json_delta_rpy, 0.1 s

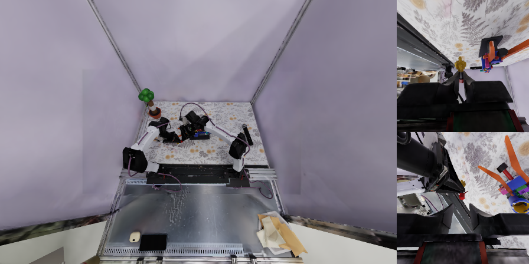R 217 101 197, -3 67 -74, 65 -55 -52, 45. L 213 151 148, -4 -43 -90, 99 -12 1, 9. Camera -175 -4 972, 50 0 -87, 1 -100 0

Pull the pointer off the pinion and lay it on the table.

{"right": {"position": {"x": 0.0, "y": 0.1, "z": -0.6}}, "left": {"grip": 0.00}}
